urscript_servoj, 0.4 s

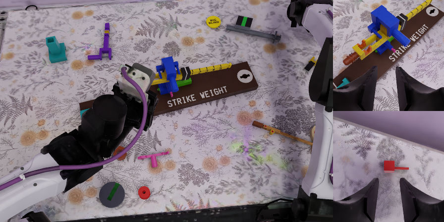R joints -9 143 118 -26 50 43, 563 -505 53, 29 -81 -50, -94 -34 0, 33. L joints -50 70 41 9 -15 -5, 283 41 183, 79 -52 -32, -55 -84 0, 26. Camera -47 19 813, 42 -2 -91, -7 -100 -1
servoj([-0.1507, 2.4902, 2.0560, -0.4565, 0.8658, 0.7481]) # right
rq_move(156) # right
servoj([-0.8757, 1.2171, 0.7073, 0.1600, -0.2701, -0.0905]) # left
rq_move(177) # left

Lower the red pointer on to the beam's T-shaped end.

servoj([-0.1791, 2.5592, 2.1318, -0.4581, 0.8554, 0.7416]) # right
rq_move(154) # right
rq_move(175) # left
